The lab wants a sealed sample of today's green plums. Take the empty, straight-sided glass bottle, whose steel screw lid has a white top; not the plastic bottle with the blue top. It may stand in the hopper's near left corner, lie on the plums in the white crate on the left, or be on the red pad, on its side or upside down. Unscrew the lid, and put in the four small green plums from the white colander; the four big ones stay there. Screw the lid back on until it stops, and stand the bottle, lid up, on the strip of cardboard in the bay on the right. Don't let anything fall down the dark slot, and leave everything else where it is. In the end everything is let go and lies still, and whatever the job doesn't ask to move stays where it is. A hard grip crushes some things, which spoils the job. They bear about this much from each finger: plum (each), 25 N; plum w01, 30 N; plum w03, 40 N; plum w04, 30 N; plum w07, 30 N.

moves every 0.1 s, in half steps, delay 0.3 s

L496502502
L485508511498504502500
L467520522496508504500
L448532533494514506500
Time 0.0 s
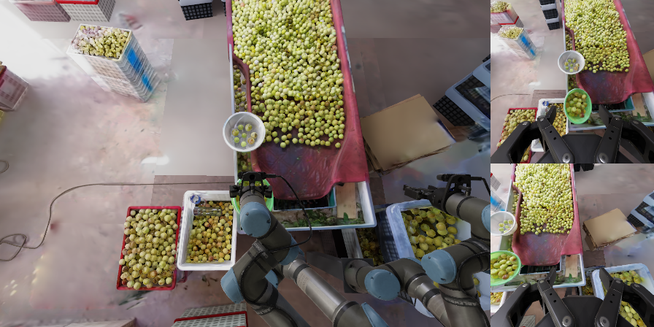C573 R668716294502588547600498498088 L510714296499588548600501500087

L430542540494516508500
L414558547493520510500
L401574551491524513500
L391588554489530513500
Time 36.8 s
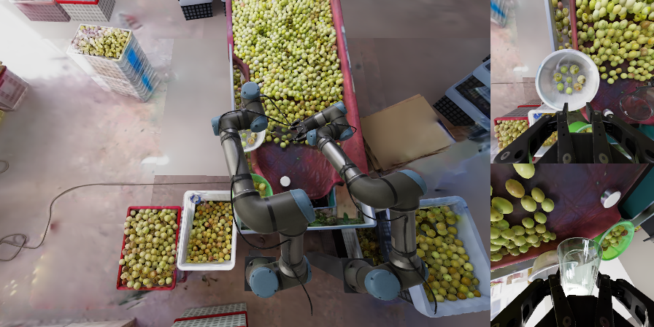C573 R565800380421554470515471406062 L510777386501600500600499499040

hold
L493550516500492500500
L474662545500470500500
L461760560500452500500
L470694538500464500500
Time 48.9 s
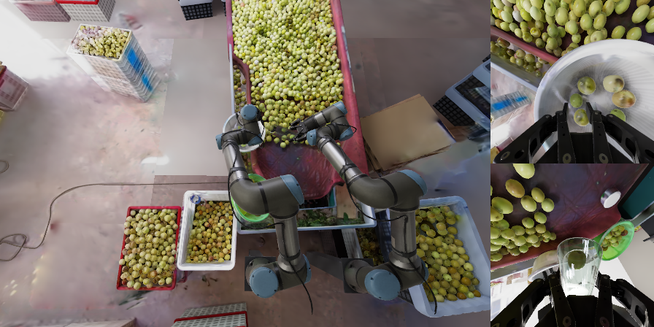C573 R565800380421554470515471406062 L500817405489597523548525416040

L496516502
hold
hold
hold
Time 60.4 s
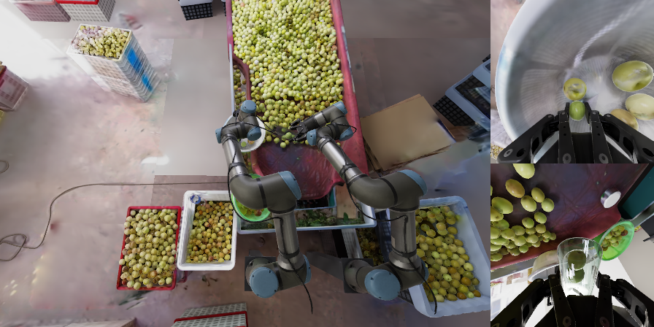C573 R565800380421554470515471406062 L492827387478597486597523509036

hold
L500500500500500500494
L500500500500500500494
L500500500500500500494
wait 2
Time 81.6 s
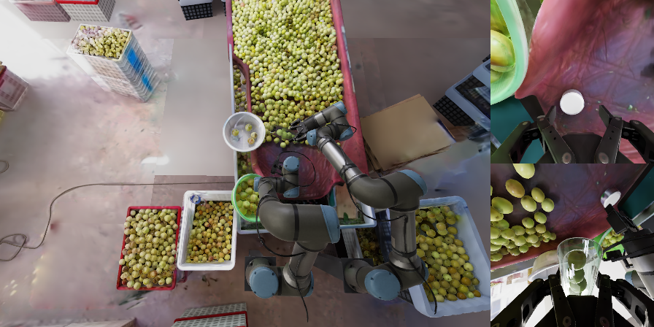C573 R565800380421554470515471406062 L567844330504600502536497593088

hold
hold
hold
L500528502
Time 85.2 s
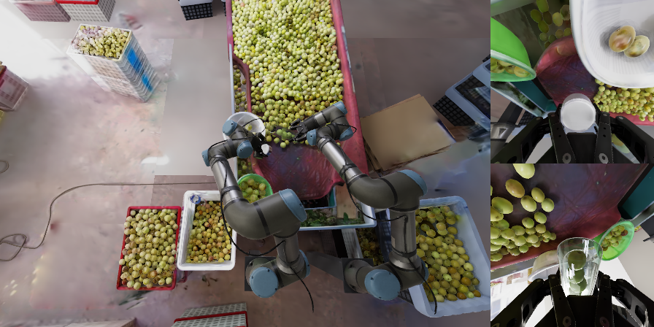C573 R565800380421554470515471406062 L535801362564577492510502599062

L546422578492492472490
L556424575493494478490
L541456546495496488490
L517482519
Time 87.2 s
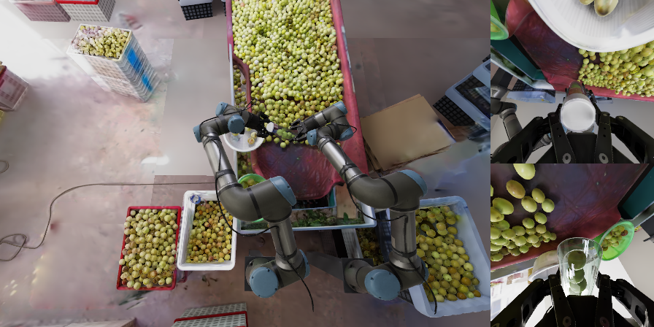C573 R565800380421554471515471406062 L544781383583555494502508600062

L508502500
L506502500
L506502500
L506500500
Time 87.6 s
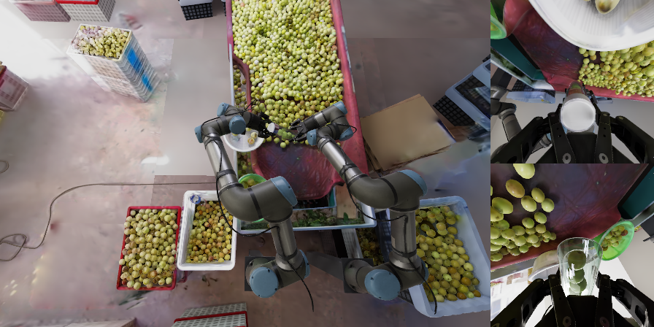C573 R565800380421554470515471406062 L546782383583555494502508600062

L506500500
L506500500
L506502500
L506502500
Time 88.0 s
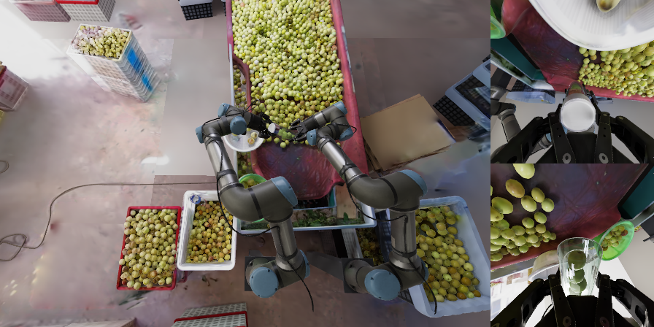C573 R565800380421554470515471406062 L547782383583555494502508600062

L506500500
L506500500
L506500500
L508502500
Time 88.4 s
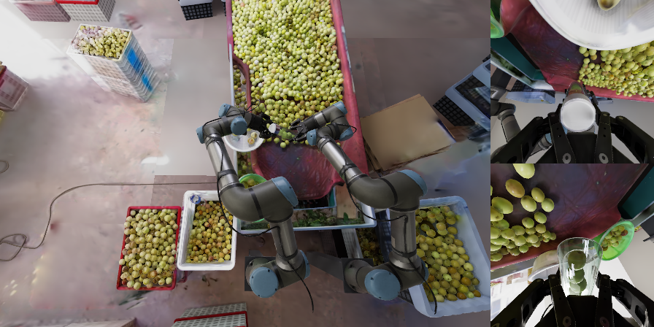C573 R565800380421554470515471406062 L548783383583555494502508600062

L506500500
L504500500
L504498500
hold
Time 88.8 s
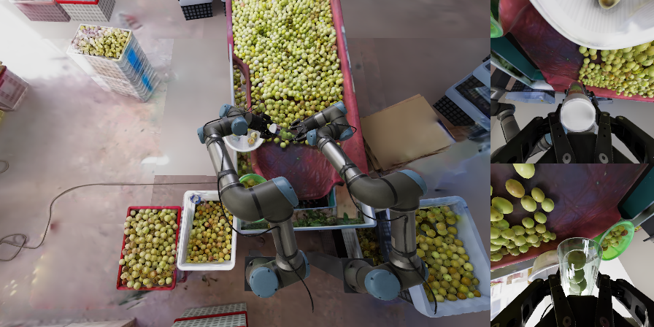C573 R565800380421554470515471406062 L548783383583555494501508600062

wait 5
L504498500532520498490
L504498500562540497490
L504500500584554495490
L504500500582554496490
L504500500582554496490
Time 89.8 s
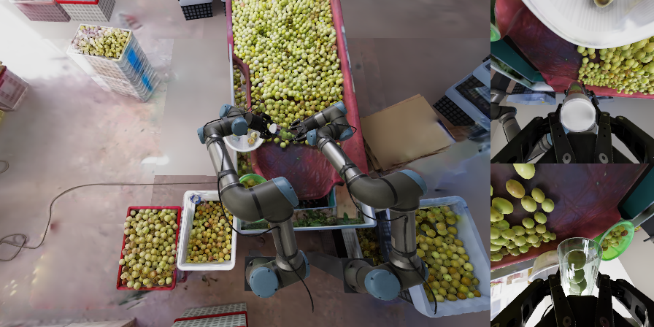C573 R565800380422554470515471406062 L548783383583555495508497600062

L504498500582556496490
L502498500582556496490
L502498500582556496490
L502502500564542495490
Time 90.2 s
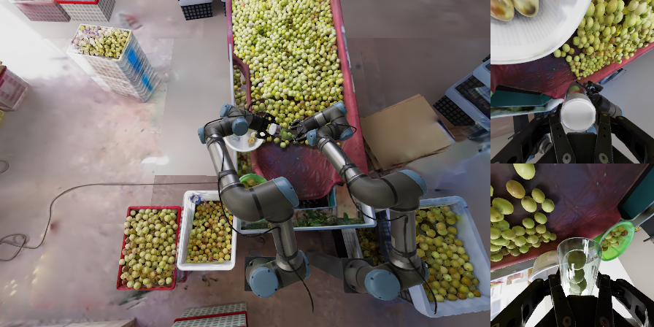C573 R565800380422555470515471406062 L548783383583555496539448576062

L502502500548532495490
L502500500536524498490
L500500500500500500490
L500500500500500500490
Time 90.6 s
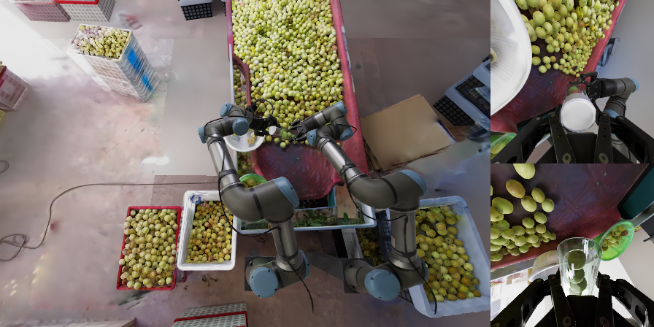C573 R565800380421554470515471406062 L549783383583555495554421530062

hold
L500500500510506499490
hold
hold
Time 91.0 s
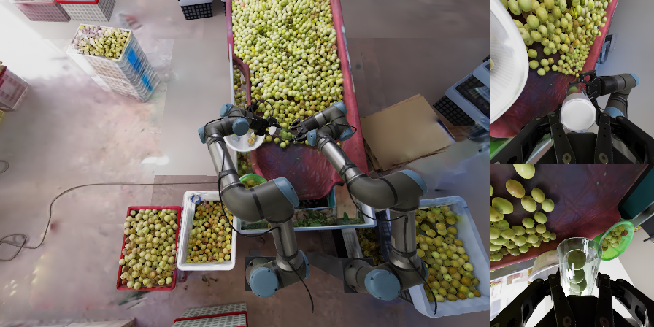C573 R565800380421554470515471406062 L549783383583555495555419522062

hold
L500500500508506500490
L502500500514510499490
L502500500512508499490
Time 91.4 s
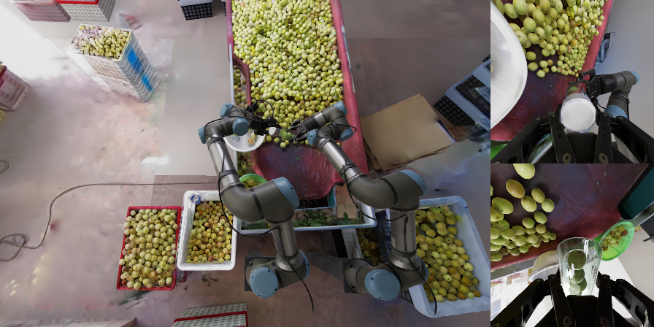C573 R565800380421554470515471406062 L548783383583555495555419520062

hold
hold
hold
hold
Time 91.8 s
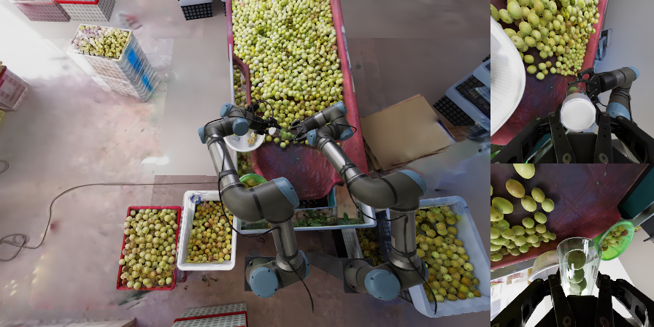C573 R565800380421554470515471406062 L548783383583555495555418513062

L502500500506504500490
L502500500512508499490
L500500500500500500490
L500500500500500500490
L498498500
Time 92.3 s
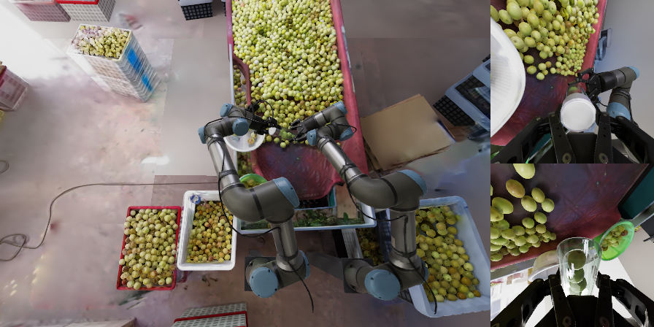C573 R565800380421554470515471406062 L548783383583555495555417511062

hold
hold
hold
hold
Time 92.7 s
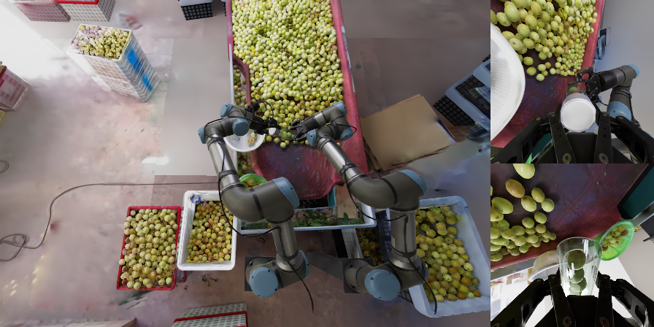C573 R565800380421554470515471406062 L548783383583555495555417509062

R500500500502500500527
R500500500502500500527
R500500500500500498527
R500498500500500498519
R534466508500500500506
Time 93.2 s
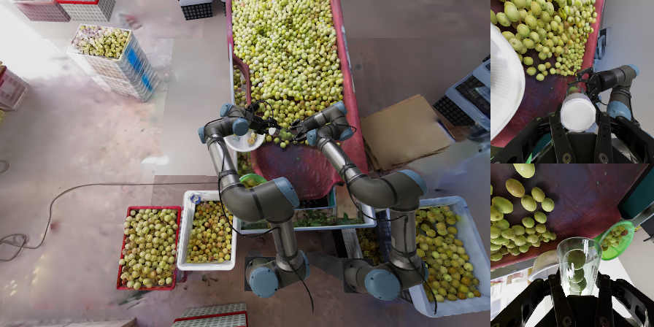C573 R564800380421554471515471405065 L548783382583555495555417509062

R569436518
R597414525
R596414527
R561446517
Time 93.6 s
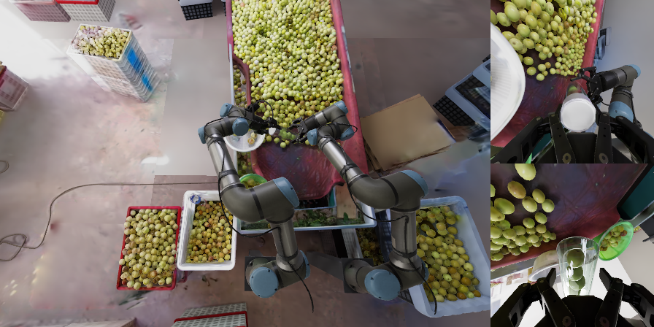C573 R568797381422555470515471406088 L548783382583555495555417509062

R527476509
hold
hold
R524490507502504500500
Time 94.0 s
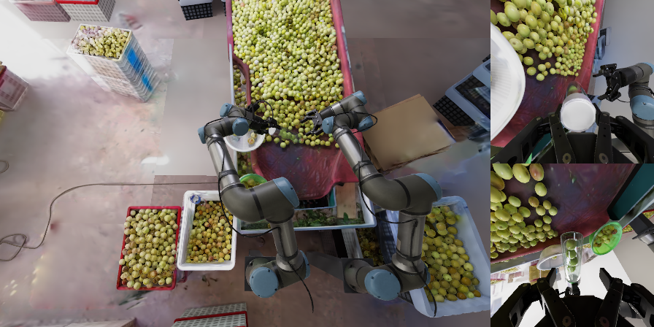C573 R582784384421554471515471405088 L548783382583555495555417509062

R590460527504514500500
R685418548510528501500
R777380553514542501500
R702412531512530501500
R735398515512536501500
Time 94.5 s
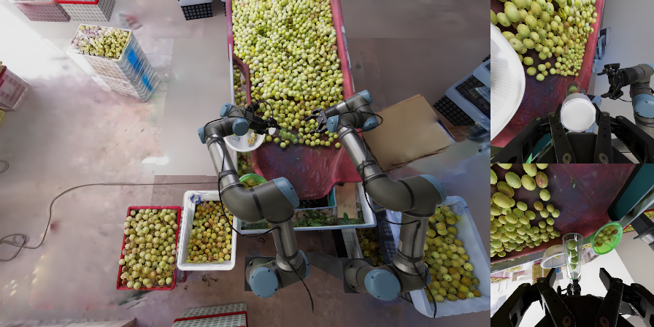C573 R591780387420555476510473404088 L548783383583555495555417509062

R794376492516544499500
R762390490514540499500
R756390458516538497500
R778382427516544495500
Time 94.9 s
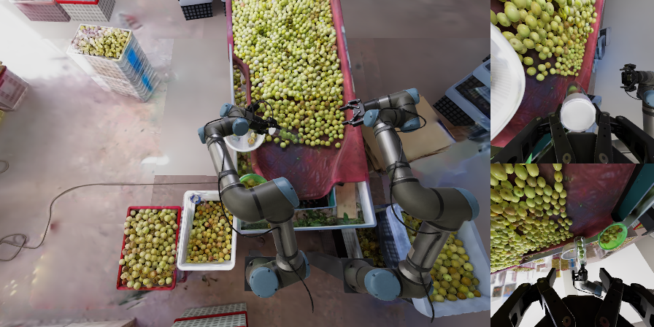C573 R635761393417555499488481402088 L548783383583555495555417509062

R743396433514538495500
R704408419512534495500
R693412405510532495500
R668424415508528496500
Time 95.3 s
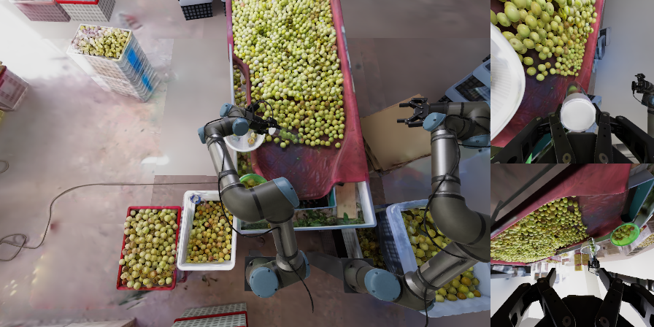C573 R688738384422556528461492408088 L548783383583555495555417509062

R611446434506520498500
R572466454506514498500
R560470461504512498500
R512492491
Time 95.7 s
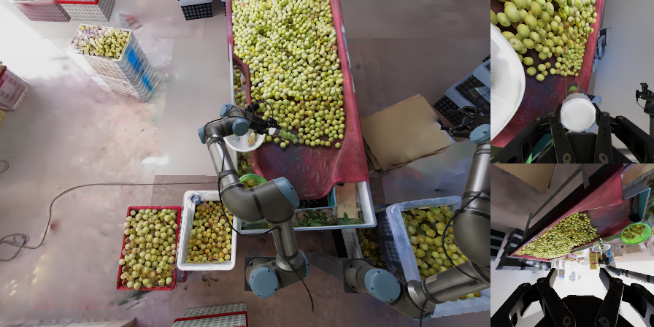C573 R719724370430556545445498417088 L548783383583555495555417509062

hold
hold
hold
L526496491500504504490
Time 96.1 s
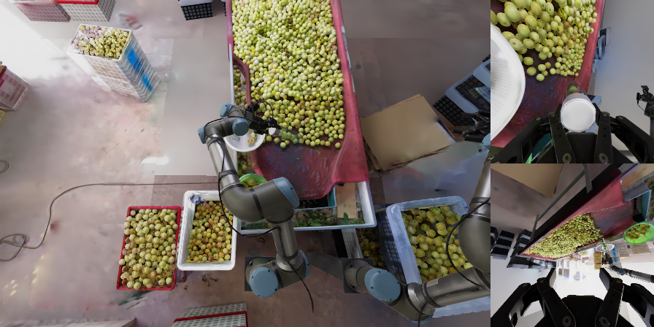C573 R728720364434556550440501420088 L548783383583555495555417509062

L594482463499512514490
L686462418500522528490
L755442368504530540490
L677460402504520528490
L684456376510520530490
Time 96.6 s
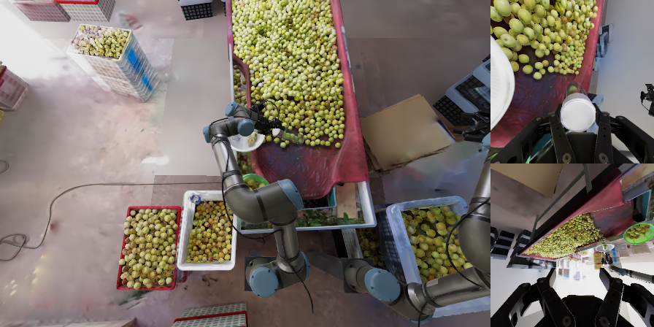C573 R728720365434556550440501420088 L558781379580559491560420507062

L700452339516518533490
L676456352514518529490
L642458356517512523490
L630462349519510521490
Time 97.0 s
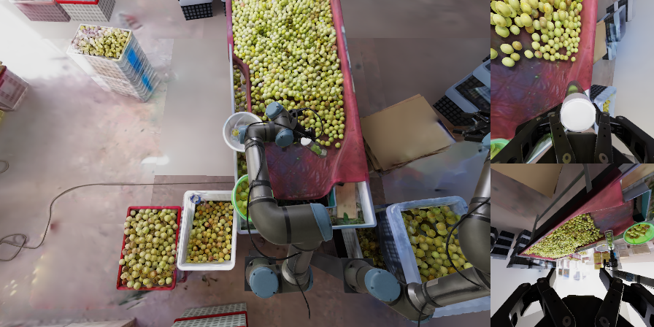C573 R728720365434556550440501420088 L595773357564575484575434494062

L648450312523510521490
L584468381517504513490
L535486446508502506490
L507498488
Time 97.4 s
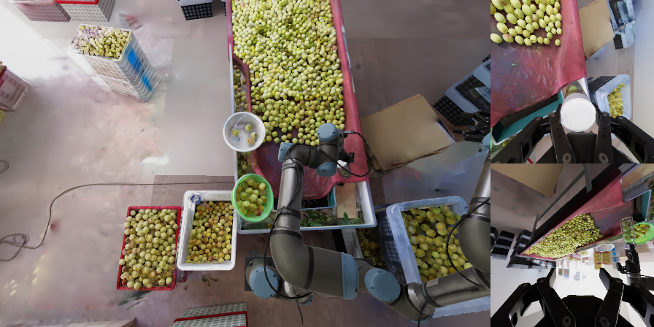C573 R728720365434556550440501420088 L626764327550586489584449480062

hold
hold
hold
L508516498500502504490
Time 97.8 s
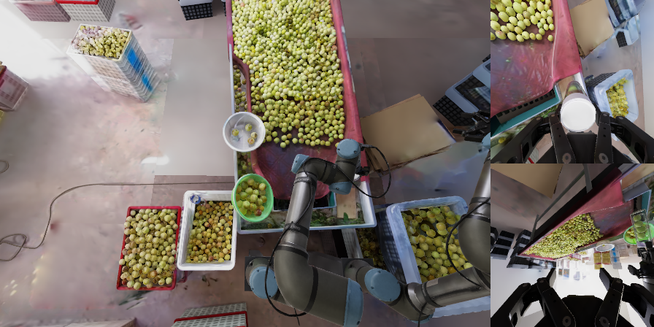C573 R728720365434556550440501420088 L633762316546588493585454477062

L532556492503508514490
L565612482506516530490
L593658471510522542490
L608682458517526549490
L611686446521526547490
